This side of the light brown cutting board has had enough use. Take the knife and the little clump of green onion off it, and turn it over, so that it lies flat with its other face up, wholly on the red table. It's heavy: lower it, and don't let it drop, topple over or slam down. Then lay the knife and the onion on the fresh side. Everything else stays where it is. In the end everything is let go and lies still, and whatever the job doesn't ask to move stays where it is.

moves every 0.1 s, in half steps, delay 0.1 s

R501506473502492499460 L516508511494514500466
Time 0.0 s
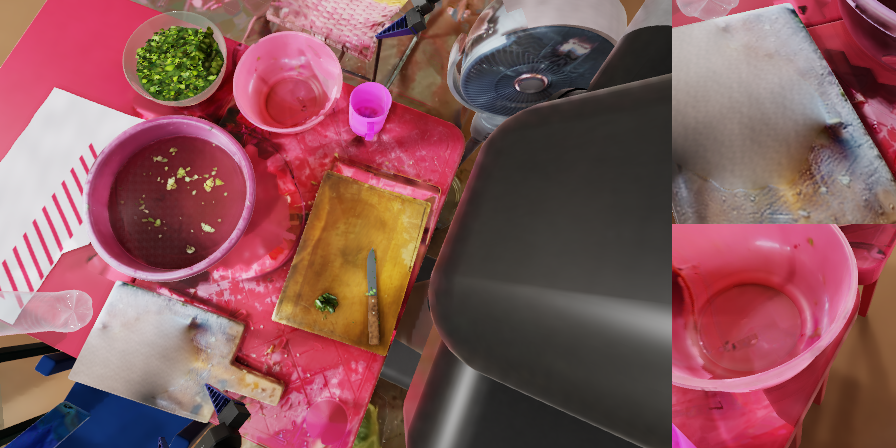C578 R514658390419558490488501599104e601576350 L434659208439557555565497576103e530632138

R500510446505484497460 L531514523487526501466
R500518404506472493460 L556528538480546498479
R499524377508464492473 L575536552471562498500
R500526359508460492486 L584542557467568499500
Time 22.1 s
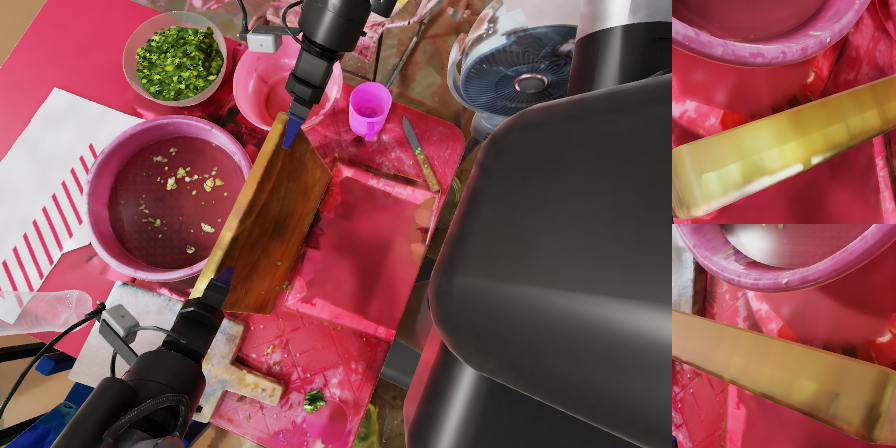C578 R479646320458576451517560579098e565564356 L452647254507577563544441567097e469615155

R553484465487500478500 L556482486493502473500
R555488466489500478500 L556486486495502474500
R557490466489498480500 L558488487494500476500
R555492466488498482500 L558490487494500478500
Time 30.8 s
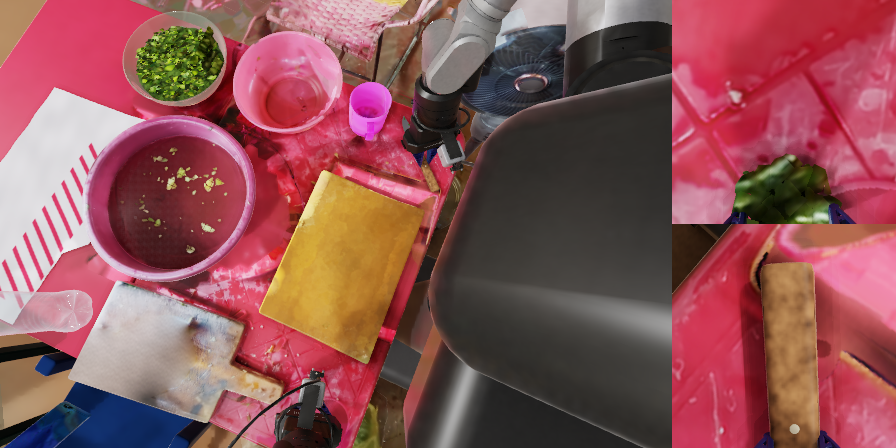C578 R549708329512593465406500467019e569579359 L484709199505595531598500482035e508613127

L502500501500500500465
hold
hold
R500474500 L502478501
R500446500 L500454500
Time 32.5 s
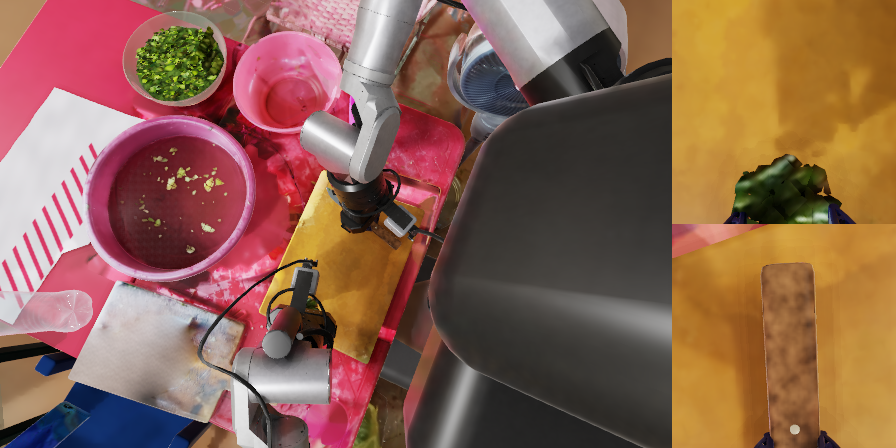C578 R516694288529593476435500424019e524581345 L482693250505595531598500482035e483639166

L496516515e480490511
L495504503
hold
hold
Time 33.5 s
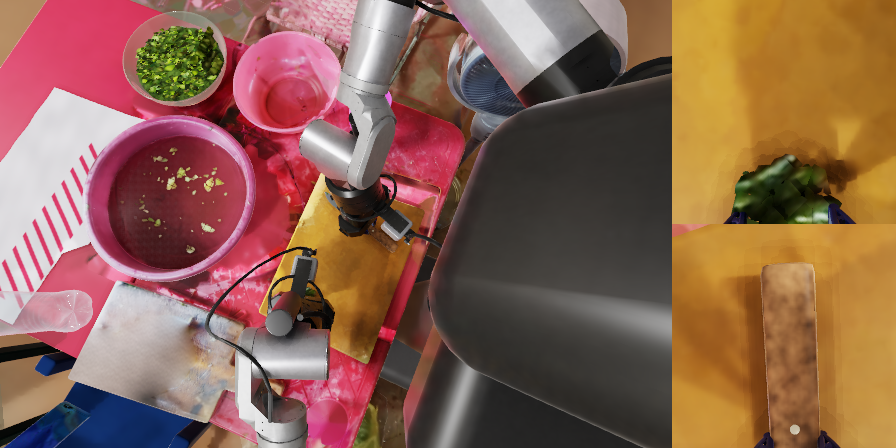C578 R516700288528593476435500424019e522585344 L481701252505595531598500482035e482640169

R502506501500500500526e507512506 L502506499498500499535
R500500500500500500521e507508506 L500500500500500500530
L500500500500500500510
hold
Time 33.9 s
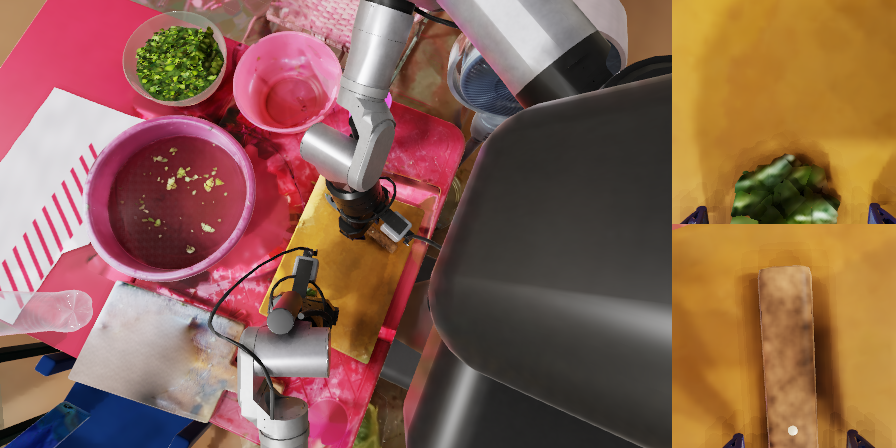C578 R516701287528593476436500424044e523586344 L481701252505595530598500482069e482640169

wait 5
R502480501 L500482500
R502462501 L500462500
R504436514 L489432487
R512418530 L481416470e460452472
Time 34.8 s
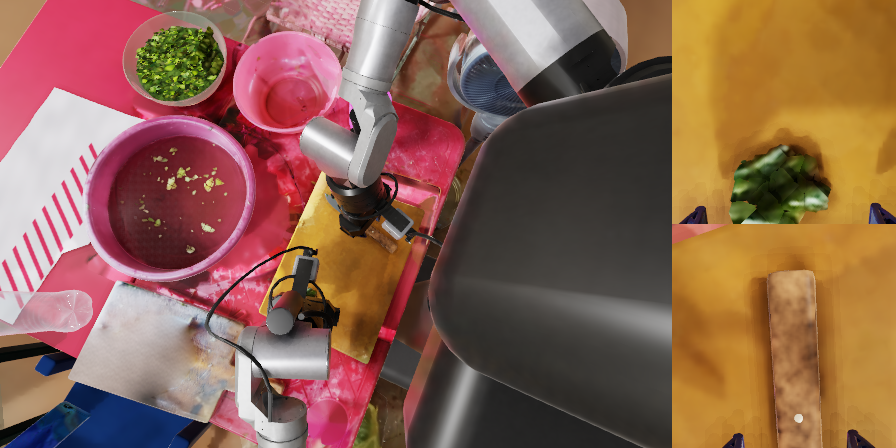C578 R517694289529593476435501424044e527582346 L481695250506595529598499482069e480637167

R520426549 L472424453e461440452
R525442559 L468438443
R522462548 L476458454
R514474531 L484472469
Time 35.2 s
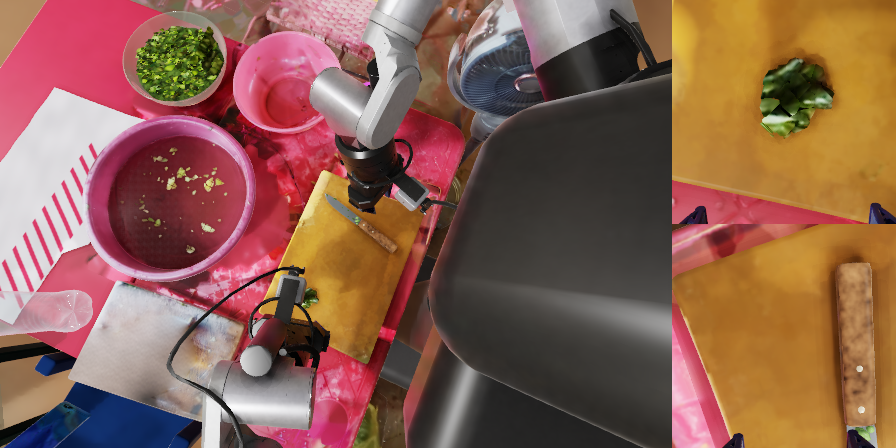C578 R521681300528593476435500424044e538573352 L476682240505595530598500483069e475628160

R507488512 L494486486e494474478
R503496505 L497496495e493482488
R502500499
hold
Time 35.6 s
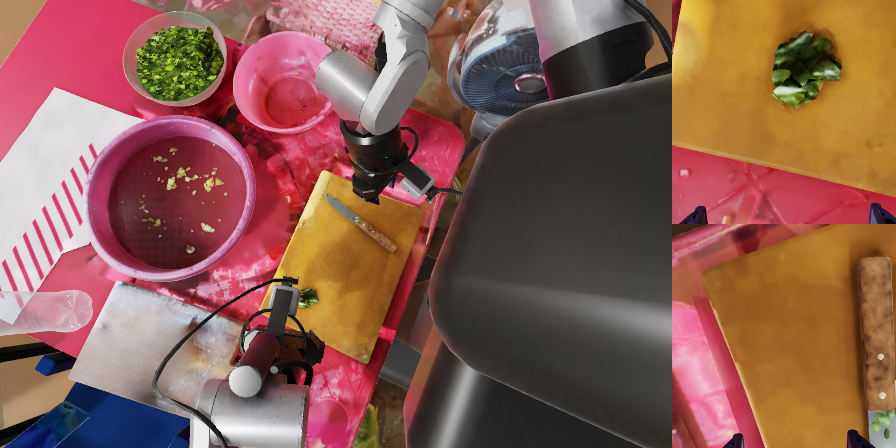C578 R522680302528593476435500424044e542571353 L475680238505595530598500483069e474625156

hold
hold
hold
hold
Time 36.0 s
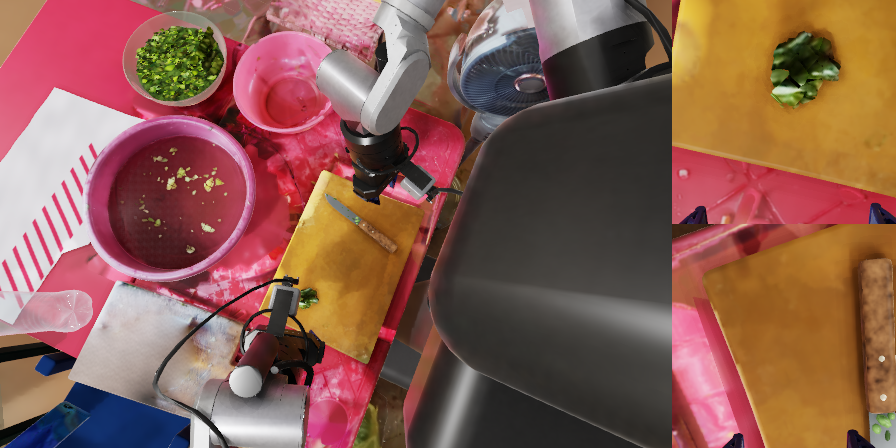C578 R522680302528593476435500424044e542571353 L475680238505595530598500483069e474624156

hold
hold
hold
hold
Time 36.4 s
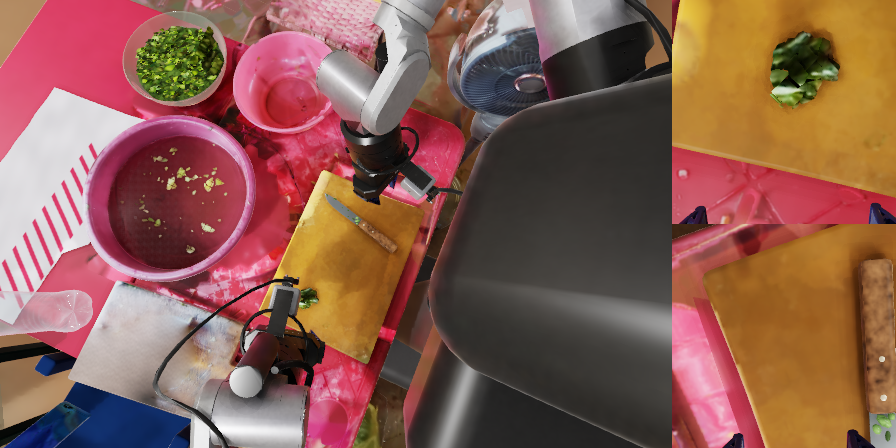C578 R522680302528593476435500424044e542571353 L475680238505595530598500482069e474624156

hold
hold
hold
hold
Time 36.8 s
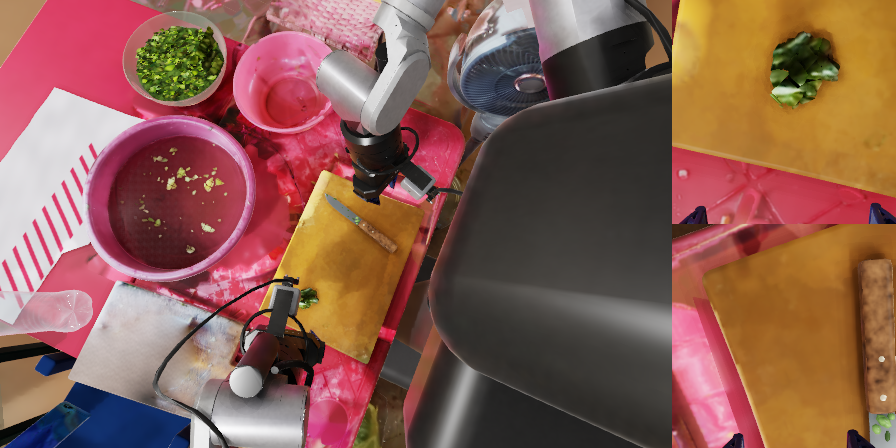C578 R522680301528593476435500424044e542571353 L475680238505595530598500482069e474624156

done
